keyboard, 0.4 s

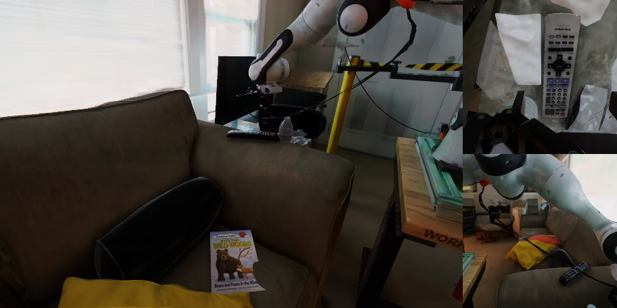R 184 340 1102, 8 100 -4, 31 1 95, 88. Camera 756, 1 41 91, 100 -1 0

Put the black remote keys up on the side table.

-
